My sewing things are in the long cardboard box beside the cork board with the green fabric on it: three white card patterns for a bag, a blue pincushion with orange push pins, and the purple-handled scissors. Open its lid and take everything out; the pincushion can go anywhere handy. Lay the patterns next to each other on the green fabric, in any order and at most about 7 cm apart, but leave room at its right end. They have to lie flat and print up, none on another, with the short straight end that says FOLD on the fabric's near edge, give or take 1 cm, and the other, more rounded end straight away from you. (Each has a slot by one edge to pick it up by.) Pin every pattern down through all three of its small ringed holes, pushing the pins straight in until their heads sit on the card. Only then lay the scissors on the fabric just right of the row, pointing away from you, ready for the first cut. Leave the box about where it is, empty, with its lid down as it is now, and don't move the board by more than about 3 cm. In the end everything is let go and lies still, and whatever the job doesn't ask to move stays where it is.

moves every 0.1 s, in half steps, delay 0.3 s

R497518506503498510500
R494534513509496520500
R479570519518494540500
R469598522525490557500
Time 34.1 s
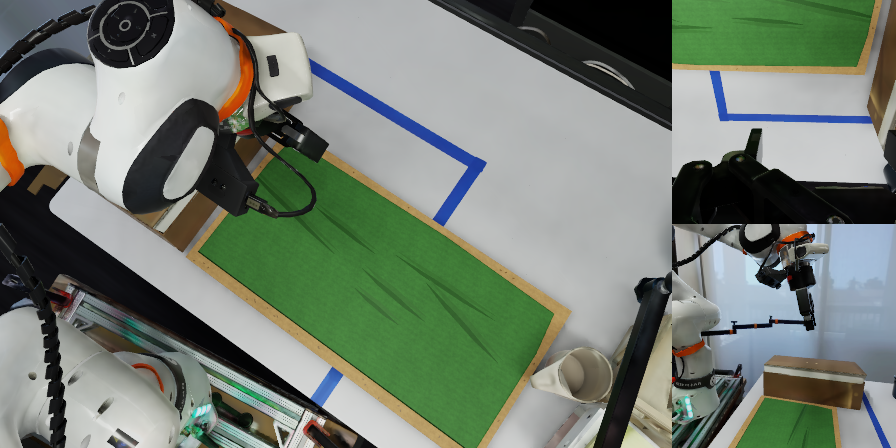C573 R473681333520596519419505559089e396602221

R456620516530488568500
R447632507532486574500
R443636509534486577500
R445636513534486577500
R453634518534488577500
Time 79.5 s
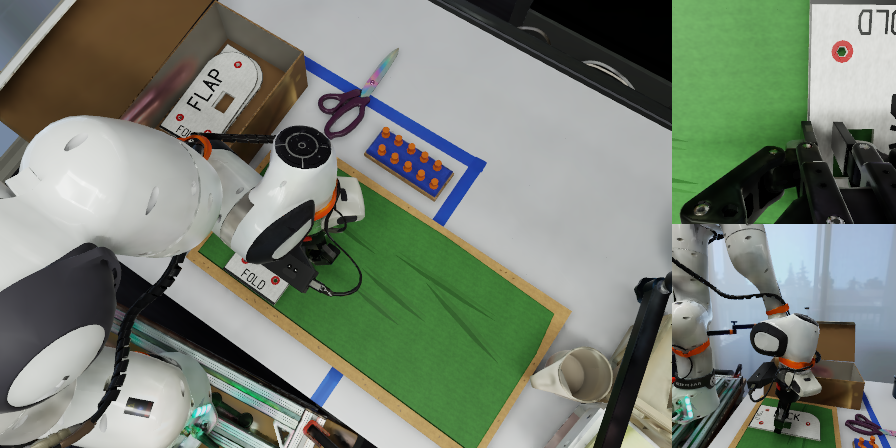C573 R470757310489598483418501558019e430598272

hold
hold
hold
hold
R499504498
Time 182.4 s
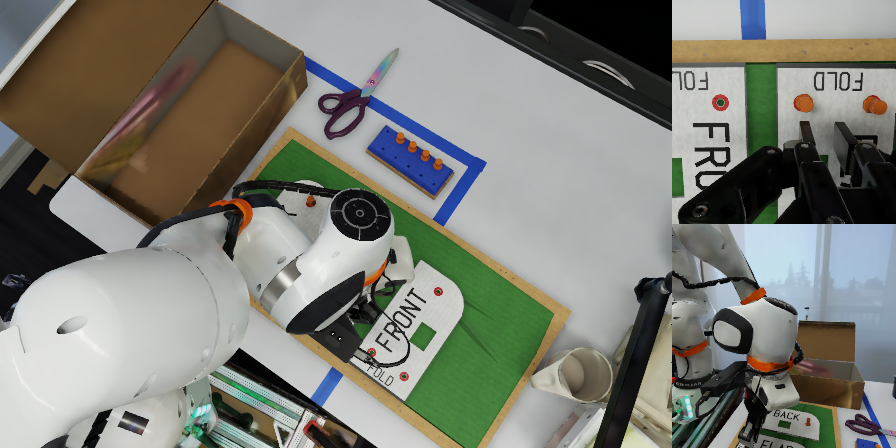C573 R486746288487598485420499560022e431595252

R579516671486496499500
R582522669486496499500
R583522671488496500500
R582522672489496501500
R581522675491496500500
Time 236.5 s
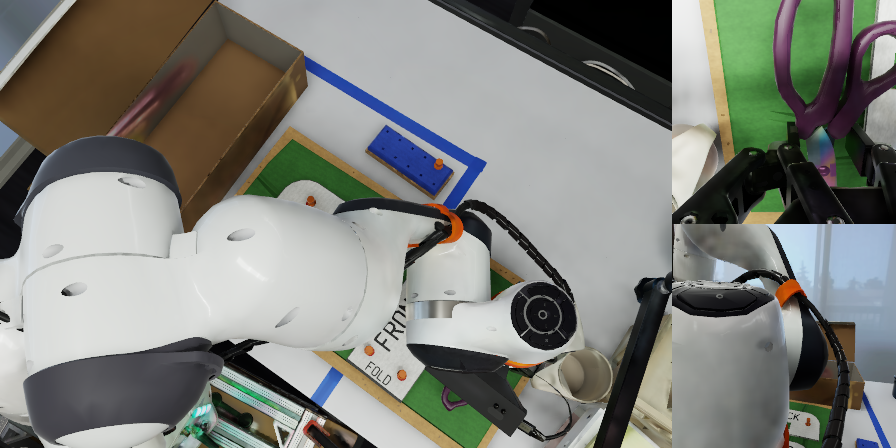C573 R544746269500600499422501563040e453605270

R501534506
R501518506
R502508503
hold
R503492501
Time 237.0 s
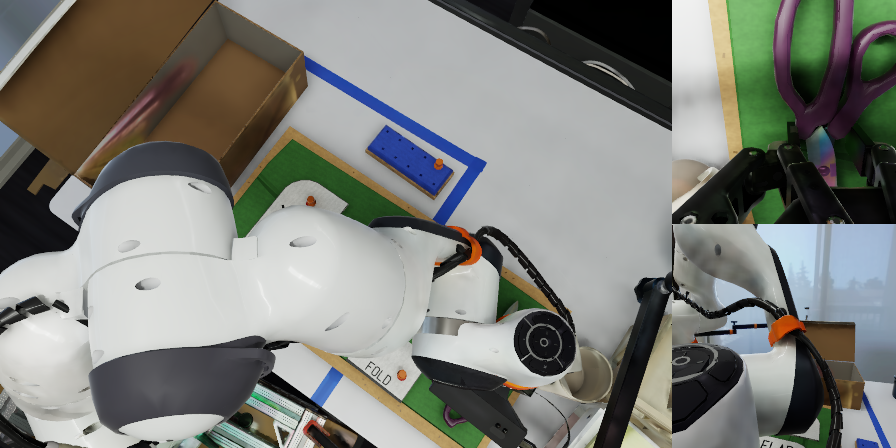C573 R544757265499600499422500562040e461610271

R503490501
R501490502
R501490502
R501490502
R501490502
R500490500
R498490501
R497492502
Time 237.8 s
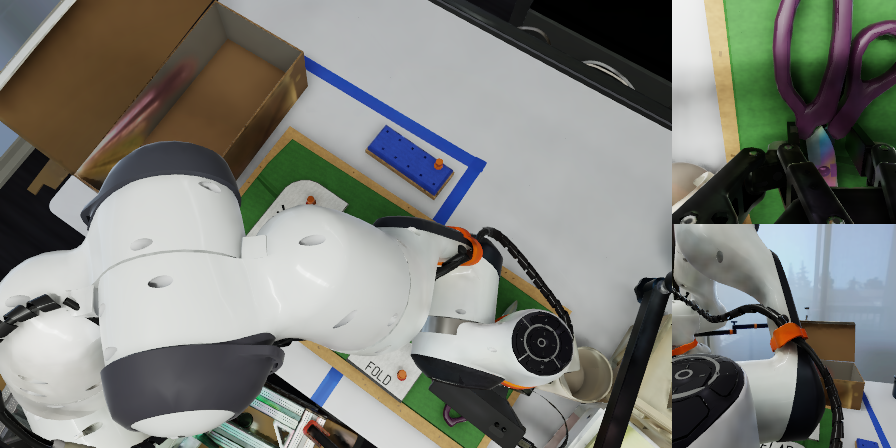C573 R545759265499600499422500562040e462611272

R497492502
R495494503
R494496501
R493498499
R493500499
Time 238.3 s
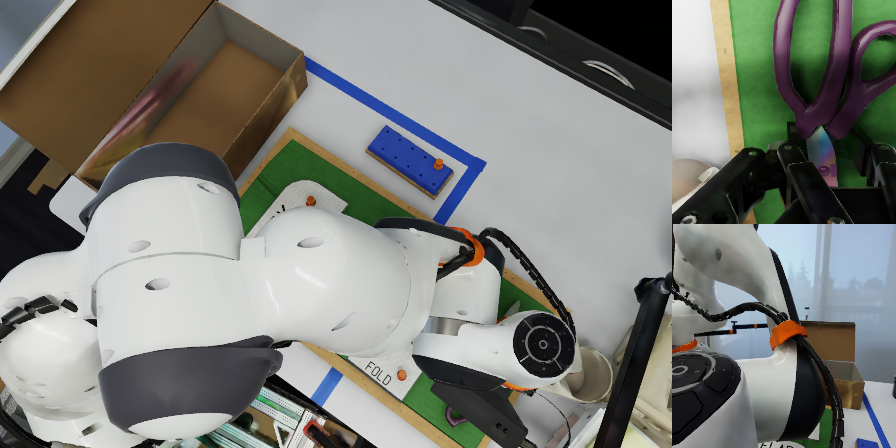C573 R546758265500600499422500562040e462611271

R493502499
R495502498
R497500499
hold
hold
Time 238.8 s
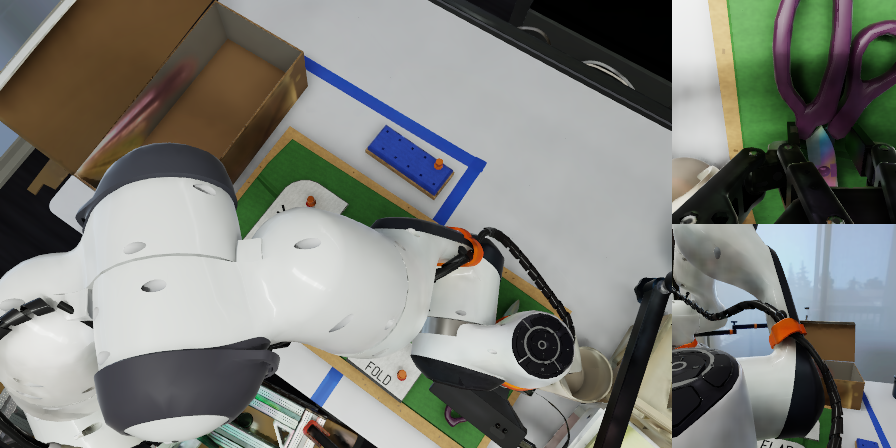C573 R545757265500600500422500562040e462611271

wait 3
R499502498
R498504497
R498504497500500500523
R499504498500500500523
R500502500500500500523
R501502502500500500515
R501502502500500500505
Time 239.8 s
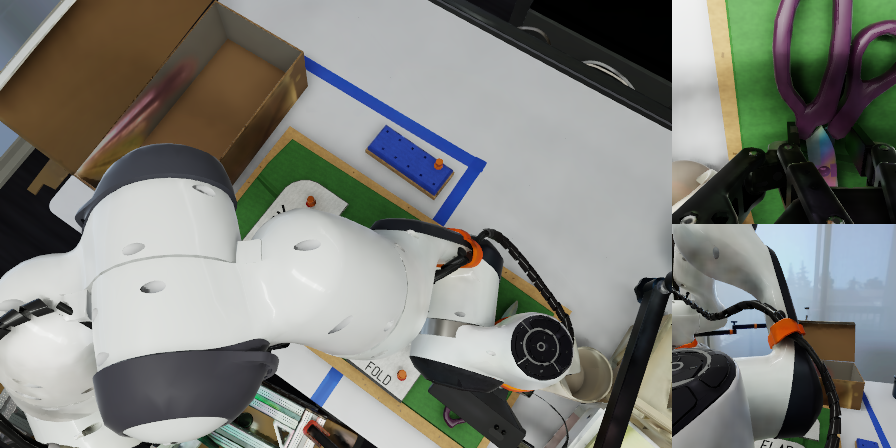C573 R545757265500600500422500562044e462611271

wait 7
R497486499
R492470498
R478444506
R461420513
R429396533499500503500
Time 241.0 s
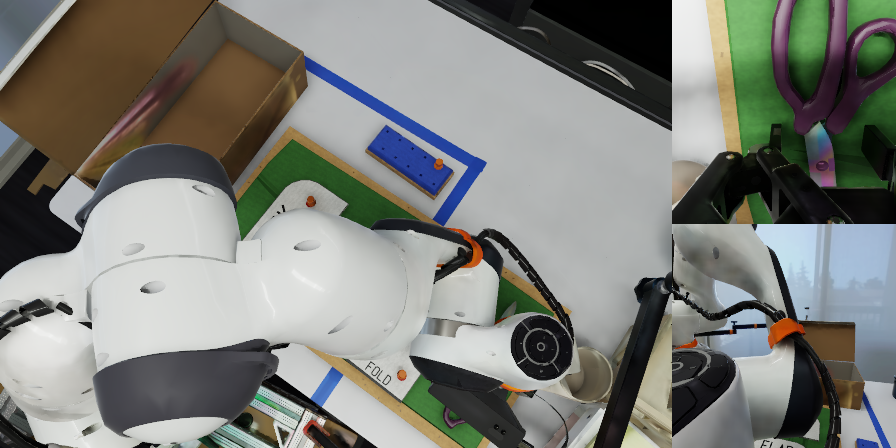C573 R545757265500600500422500562062e461610270

R401380556500500504500
R377370572
R364364580505502504500
R358364578505502504500
R358364574506502503500
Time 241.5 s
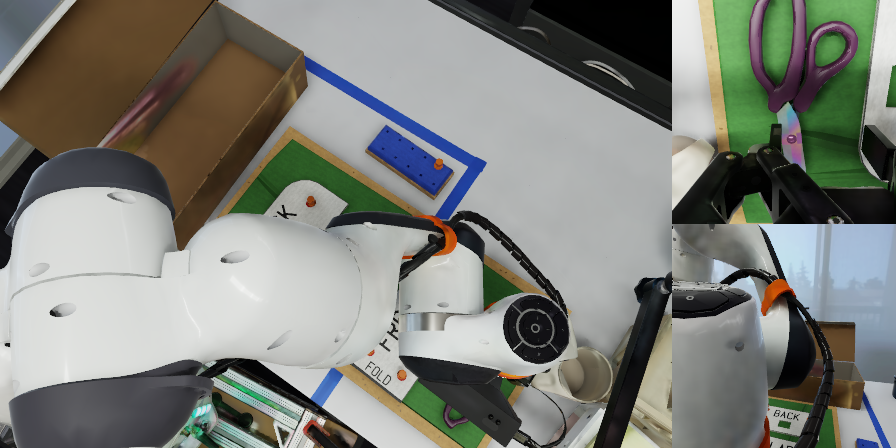C573 R538744270499600500420500561062e449603265

R361368574
R362374576503502501500
R361386579501502502527
R359396580501502502527
R357414584500502500524
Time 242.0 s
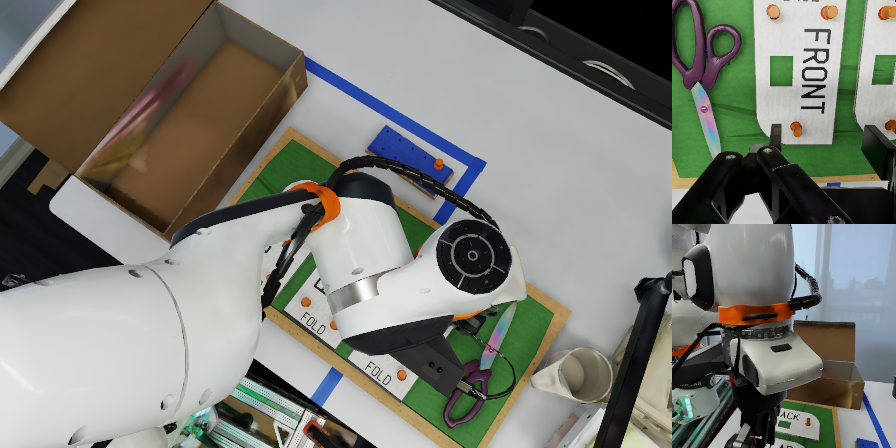C573 R516720285496600503420495560062e423595247

R356426586500502500514
R350444592501502502505
R346454594
R345462595502504503500
R345466595
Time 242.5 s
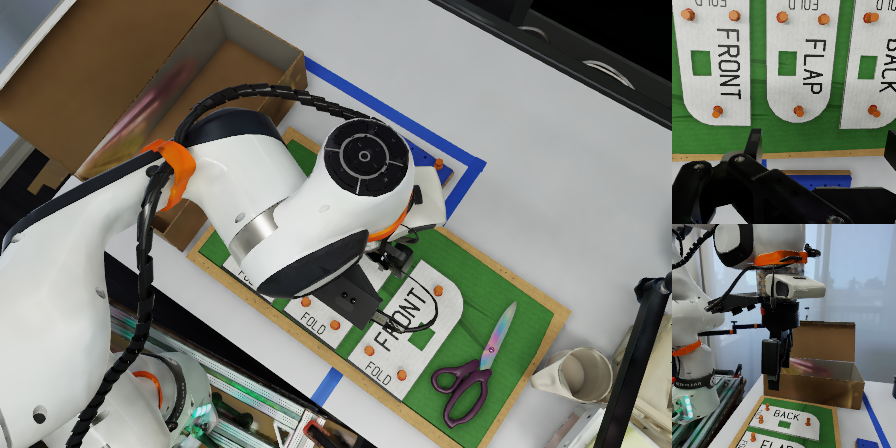C573 R491702303495600504419494558089e403597233

R345468592502504503500
R346468594502502503500
R348468593
R349466595500504504500
R350462596498504505500e529490507
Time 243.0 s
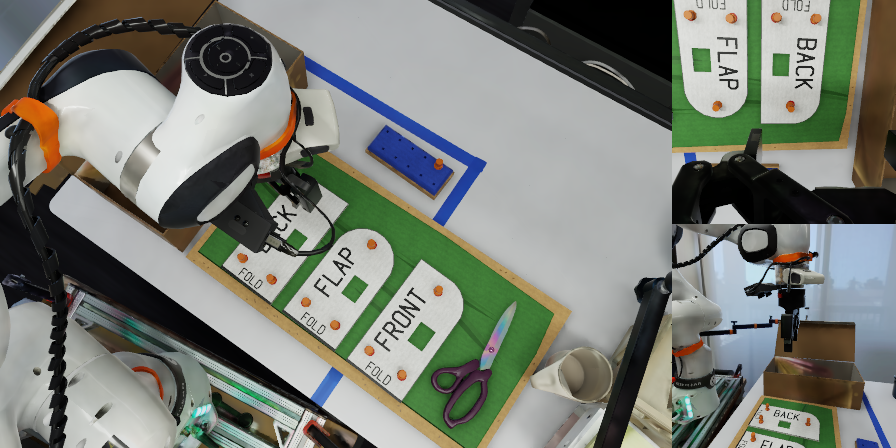C573 R463694322493600505418492557089e396601226

R350458601499504507500e535484521
R350458604499502507500
R350462608498502508500
R350464613497502506500
R350466617495504507500
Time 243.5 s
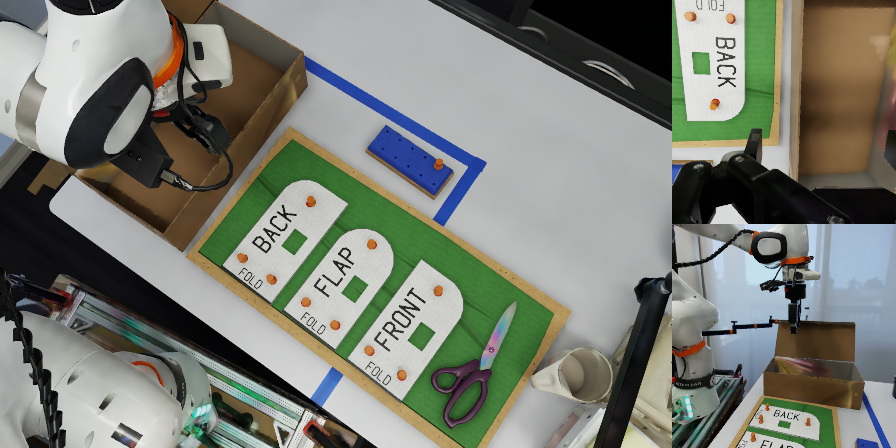C573 R434688340493599508417489555089e396601224

R352472621495504507500
R355480621498504508500
R363494619498504508500
R370508615497504506500
R382526608497506506500
